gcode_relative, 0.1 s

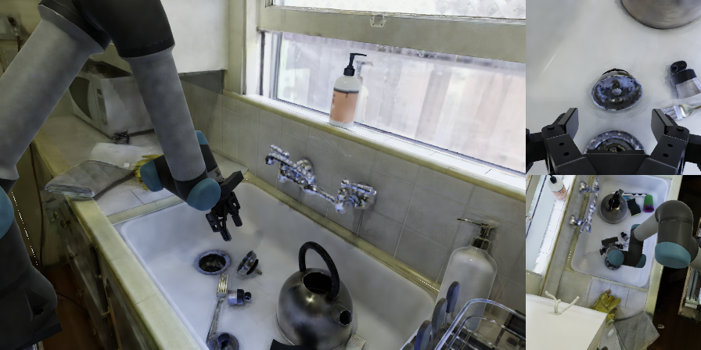R 521 84 -37, 21 -38 -90, -87 -50 1, 68. Camera 70 -536 534, 60 66 -45, 76 -65 5

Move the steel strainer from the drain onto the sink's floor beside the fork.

G91 G1 X0.0 Y0.0 Z0.0 A0.0 B0.0 C0.0 S84.6
